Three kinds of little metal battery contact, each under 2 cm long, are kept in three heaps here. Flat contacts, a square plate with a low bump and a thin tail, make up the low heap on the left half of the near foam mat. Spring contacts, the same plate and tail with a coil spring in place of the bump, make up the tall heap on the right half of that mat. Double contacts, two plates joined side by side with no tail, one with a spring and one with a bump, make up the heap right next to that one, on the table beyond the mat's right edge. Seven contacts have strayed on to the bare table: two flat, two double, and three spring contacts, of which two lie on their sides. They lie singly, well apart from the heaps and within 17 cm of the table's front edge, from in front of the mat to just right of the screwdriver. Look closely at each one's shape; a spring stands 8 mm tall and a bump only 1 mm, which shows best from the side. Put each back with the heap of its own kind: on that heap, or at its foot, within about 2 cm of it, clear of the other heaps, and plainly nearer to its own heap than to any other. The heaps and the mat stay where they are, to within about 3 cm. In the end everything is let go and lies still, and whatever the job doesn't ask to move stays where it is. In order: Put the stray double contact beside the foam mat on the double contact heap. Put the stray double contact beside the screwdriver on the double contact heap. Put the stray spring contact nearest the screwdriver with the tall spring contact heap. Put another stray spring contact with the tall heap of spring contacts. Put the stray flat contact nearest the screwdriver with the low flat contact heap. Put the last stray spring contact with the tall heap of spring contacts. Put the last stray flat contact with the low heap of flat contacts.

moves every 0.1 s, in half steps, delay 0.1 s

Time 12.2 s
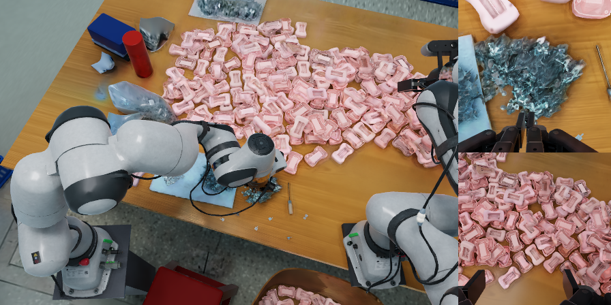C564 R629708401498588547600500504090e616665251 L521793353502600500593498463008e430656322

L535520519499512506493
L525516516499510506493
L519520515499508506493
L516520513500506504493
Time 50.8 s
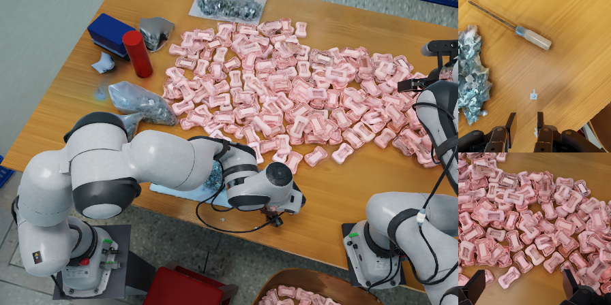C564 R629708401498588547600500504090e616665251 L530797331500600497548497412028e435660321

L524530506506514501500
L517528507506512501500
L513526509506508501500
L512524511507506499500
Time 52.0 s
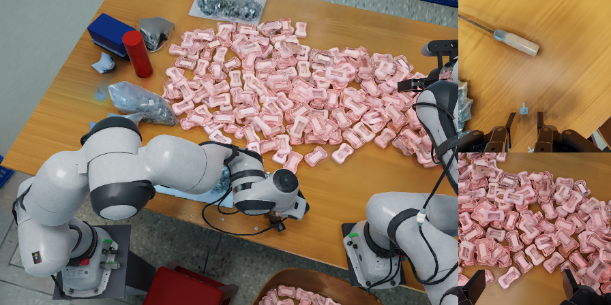C564 R629708401498588547600500504090e616665251 L532805329498600496542498409028e440666322

L510504515508504498500
L510504515508504498500
L508504514508504498500
L508506511506502497500
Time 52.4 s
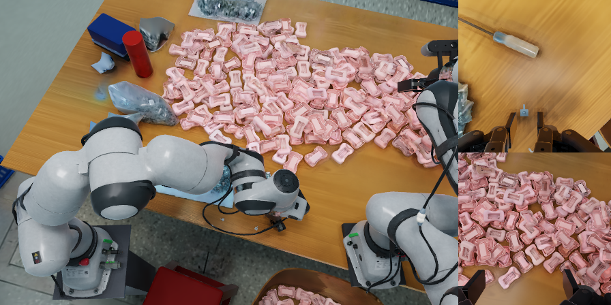C564 R629708401498588547600500504090e616665251 L533805330498600497541498409028e440666322

L505504507
L502504505
L500502504
hold
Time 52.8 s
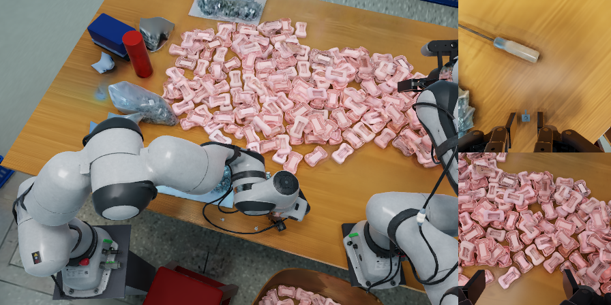C564 R629708401498588547600500504090e616665251 L534806331500600500540500408028e441667322

hold
hold
hold
L498500499
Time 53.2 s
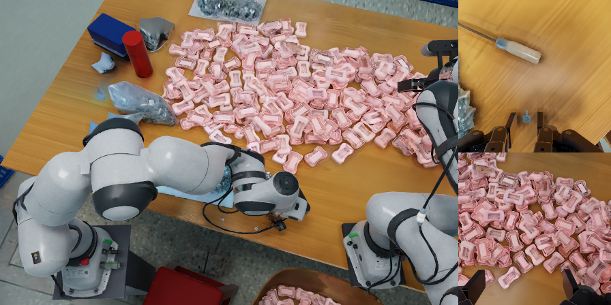C564 R629708401498588547600500504090e616665251 L534806331500600500541500409028e441667322

L498504499
L498506499
L498508499
L498510499
L498512499
L498510499
L500508500
L500506500
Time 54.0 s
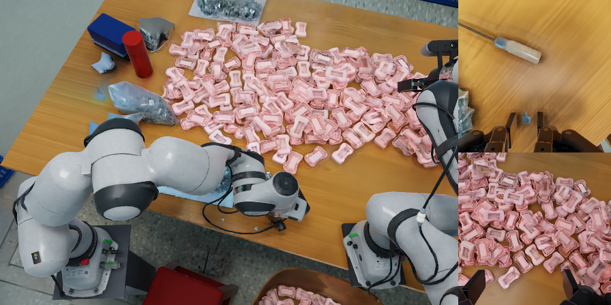C564 R629708401498588547600500504090e616665251 L534807331500600500541500409028e441667322

L500506500
L500506500
L500506500
L500506500
L500506500
L500506500
L500506500
L500506500
L500506500
L500506500
L500502500500500500472
L500500500500500500472
L497500501500500500474
L496500500499498502489
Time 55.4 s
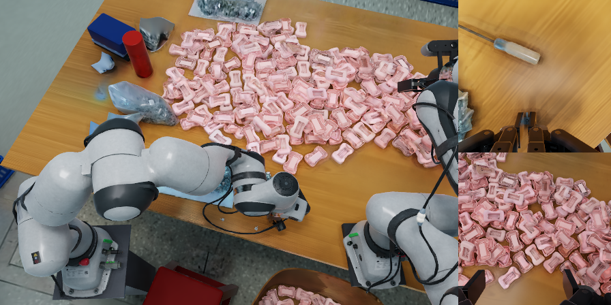C564 R629708401498588547600500504090e616665251 L534807331500600500541500409010e441667322

L496500500499500502492
L496500500499500502492
L496500500499500502492
hold
L496492500
L495484502
L486470501499504502492
L475456500499508502492
L448444499499510502492
L420432500499514502492
L394430502499516502492
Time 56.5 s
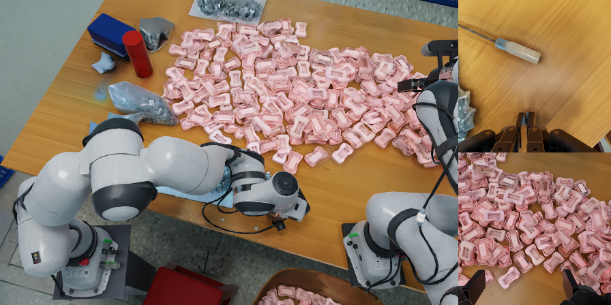C564 R629708401498588547600500504090e616665251 L533806331500600500540500408009e440666321

L380432503499516502492
L381440501498514499492
L382448504499512497492
L383454507497512496492
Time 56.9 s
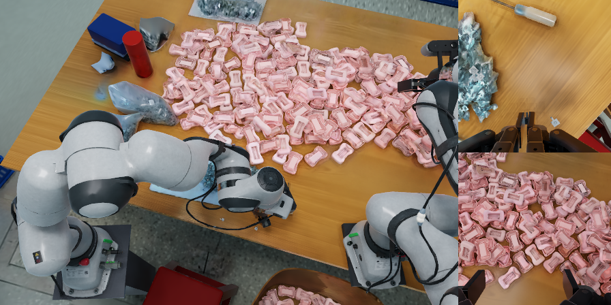C564 R629708401498588547600500504090e616665251 L520800333498600501535502406009e432657321

L388458509497512496492
L389460515496512498492
L390460518496512498492
L397462517496512495492
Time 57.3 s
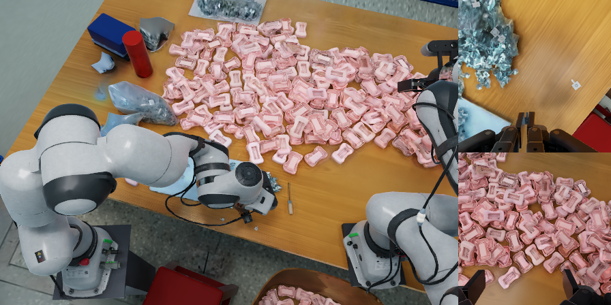C564 R629708401498588547600500504090e616665251 L506798336498600502531502405009e423651320

L398464520496512495492
L396464523496510495492
L402466526497510496492
L403468531497510496492
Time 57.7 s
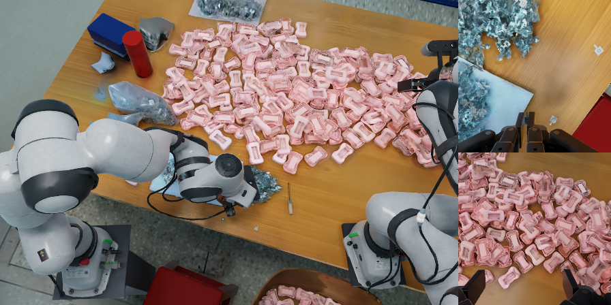C564 R629708401498588547600500504090e616665251 L493796342497600501526502403009e415646320

L405468537498510495492
L408470539498510495492
L407474545498510495492
L408474548498510495492
